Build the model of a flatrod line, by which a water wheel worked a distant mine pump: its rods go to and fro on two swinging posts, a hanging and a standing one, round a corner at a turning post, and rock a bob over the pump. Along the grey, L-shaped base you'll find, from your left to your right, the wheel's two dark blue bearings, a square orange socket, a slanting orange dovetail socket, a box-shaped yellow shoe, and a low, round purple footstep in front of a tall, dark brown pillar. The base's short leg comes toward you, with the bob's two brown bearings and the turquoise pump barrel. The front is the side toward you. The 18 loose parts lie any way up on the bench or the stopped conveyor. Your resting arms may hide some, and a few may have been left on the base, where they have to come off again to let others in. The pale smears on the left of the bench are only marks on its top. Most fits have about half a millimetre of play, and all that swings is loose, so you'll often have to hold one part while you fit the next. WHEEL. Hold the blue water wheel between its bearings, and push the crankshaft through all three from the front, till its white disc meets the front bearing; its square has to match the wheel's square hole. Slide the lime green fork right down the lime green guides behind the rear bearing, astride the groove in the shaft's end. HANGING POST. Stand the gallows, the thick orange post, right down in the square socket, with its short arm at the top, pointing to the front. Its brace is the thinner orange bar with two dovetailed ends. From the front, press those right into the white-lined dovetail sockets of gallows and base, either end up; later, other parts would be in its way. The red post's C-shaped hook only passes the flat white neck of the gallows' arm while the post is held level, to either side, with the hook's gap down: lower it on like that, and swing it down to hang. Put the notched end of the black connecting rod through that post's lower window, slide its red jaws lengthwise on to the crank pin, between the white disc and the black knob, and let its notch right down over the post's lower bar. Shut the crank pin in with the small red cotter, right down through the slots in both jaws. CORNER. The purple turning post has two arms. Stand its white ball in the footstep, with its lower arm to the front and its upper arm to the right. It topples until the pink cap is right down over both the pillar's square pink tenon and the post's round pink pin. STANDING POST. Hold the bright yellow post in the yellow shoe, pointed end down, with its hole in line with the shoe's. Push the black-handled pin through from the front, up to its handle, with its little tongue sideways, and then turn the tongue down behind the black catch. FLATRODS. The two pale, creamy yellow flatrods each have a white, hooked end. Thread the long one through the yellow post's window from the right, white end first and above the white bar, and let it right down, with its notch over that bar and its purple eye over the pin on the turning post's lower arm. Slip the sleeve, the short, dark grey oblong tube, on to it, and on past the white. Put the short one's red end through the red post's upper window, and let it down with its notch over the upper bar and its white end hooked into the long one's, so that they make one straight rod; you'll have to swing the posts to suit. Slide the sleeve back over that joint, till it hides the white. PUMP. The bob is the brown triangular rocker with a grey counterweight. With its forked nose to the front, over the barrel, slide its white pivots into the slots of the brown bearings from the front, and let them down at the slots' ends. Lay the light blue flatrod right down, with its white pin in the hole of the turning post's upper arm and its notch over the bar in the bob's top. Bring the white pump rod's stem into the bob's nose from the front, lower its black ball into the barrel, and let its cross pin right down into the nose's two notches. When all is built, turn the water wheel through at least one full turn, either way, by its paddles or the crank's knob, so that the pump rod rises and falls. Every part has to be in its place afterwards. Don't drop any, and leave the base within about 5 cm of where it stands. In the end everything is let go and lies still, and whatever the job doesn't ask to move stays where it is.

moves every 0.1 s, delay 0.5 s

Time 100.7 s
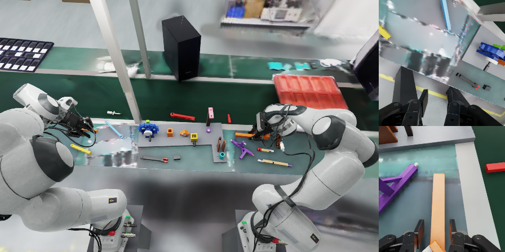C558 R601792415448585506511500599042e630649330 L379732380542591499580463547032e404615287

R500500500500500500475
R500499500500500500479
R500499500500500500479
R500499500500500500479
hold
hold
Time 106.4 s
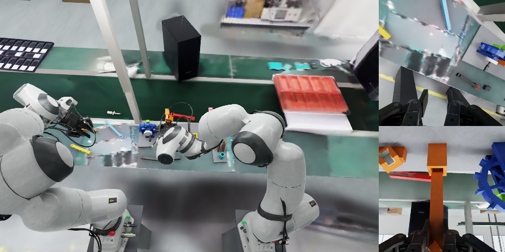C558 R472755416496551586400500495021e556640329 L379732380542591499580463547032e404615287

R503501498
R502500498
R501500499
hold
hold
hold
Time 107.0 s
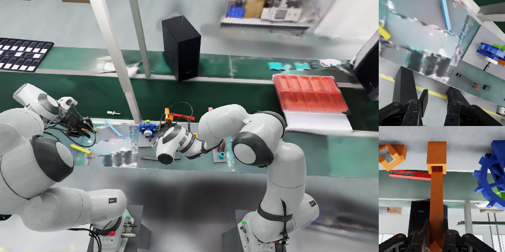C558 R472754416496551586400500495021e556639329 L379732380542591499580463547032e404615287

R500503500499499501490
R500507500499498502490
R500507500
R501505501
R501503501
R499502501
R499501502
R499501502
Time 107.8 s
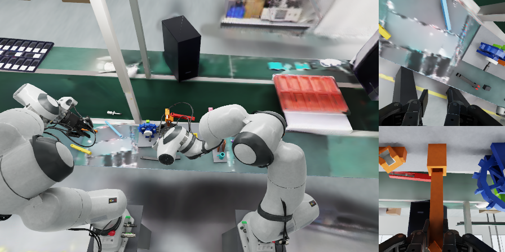C558 R473755415495551586400499494021e556639329 L379732380542591499580463547032e404615287

R499501502
R500501501
hold
hold
hold
hold
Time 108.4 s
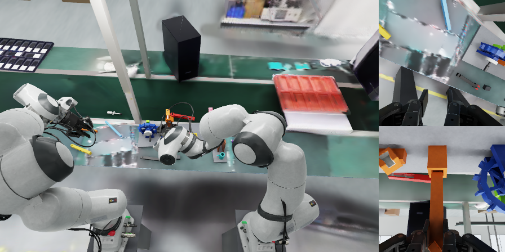C558 R473756415494551586400499494021e556639329 L379732380542591499580463547032e404615287

hold
R498501500
R498502500
R499502500
R499502500
R499502501
R499502501
R500502501
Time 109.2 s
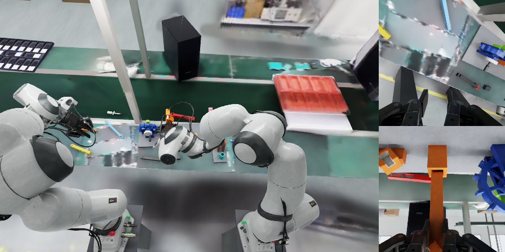C558 R473756415493551586400498493021e556639329 L379732380542591499580463547032e404615287

R500502501
R500502501
R499502500
R499502500
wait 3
R499499502
R499499502
R499498502
R500498503
R500498502
R501499502
hold
hold
R501501501
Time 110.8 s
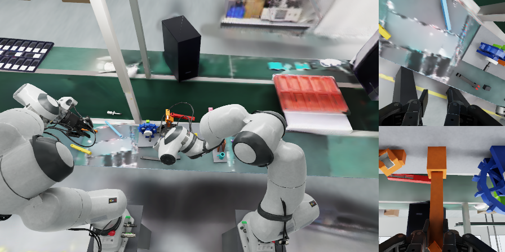C558 R473756415493551585400498493021e556639329 L379732380542591499580463547032e404615287

R500502500
R500503500
R500504500
R500505500
R500505500
R500505500
R500504500
R500503500
R500502500
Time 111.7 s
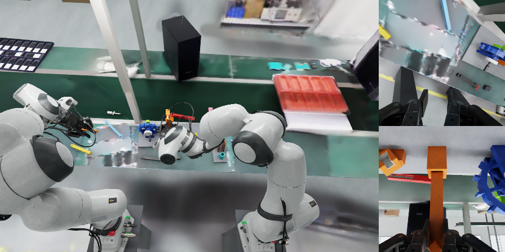C558 R473756416493551586400498493021e556640329 L379732380542591499580463547032e404615287

hold
hold
hold
hold
hold
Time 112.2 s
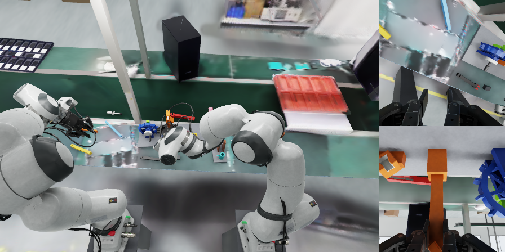C558 R473758416493552585400499493021e556640330 L379732380542591499580463547032e404615287

hold
R500503500
R500507500
R500511500
R500514500
R500516501
R500517501
R500517501
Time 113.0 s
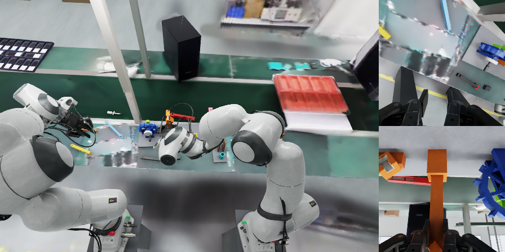C558 R473758416493551586400498493021e556641330 L379732380542591499580463547032e404615287

R500517501
R500515501
R500514501
R500511501
R500509500
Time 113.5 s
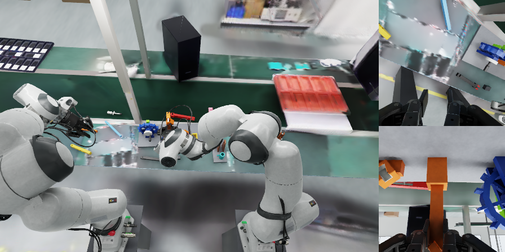C558 R473763415493551586400498493021e554643332 L379732380542591499580463547032e404615287

R500505500
R500503500
R500503500
R500503500
R500503500
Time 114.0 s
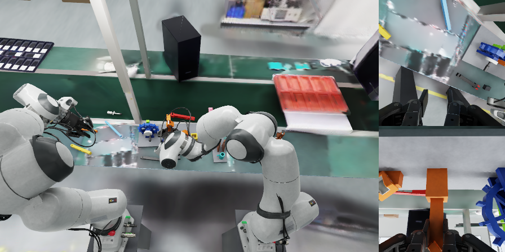C558 R473769416493551586400498493021e552646334 L379732380542591499580463547032e404615287

R500503500
R500503500
R500503500
R500503500
R500503500
R500503500
R500503500
R500503500
R500503500499500500522
R500503500499500500522
R500503500499500500522
R500503499499500500514
R500503497
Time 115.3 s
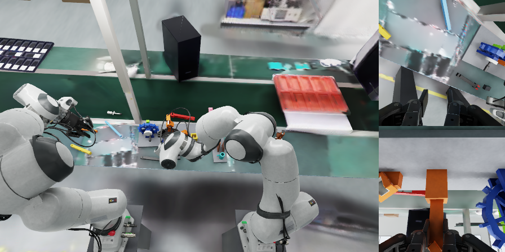C558 R473769416494551586400499493021e552647334 L379732380542591499580463547032e404615287

R500502497
R500501497
R500500498
hold
hold
